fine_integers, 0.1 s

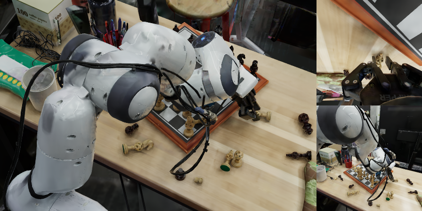R 598 -247 18, 17 -50 -85, 94 33 0, 35. Camera -239 -382 1156, 51 29 -81, 48 -88 -1
59820,-24749,1766,15358,21661,-4442,3494

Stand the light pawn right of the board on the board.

59819,-25004,1780,15291,21645,-4457,3510
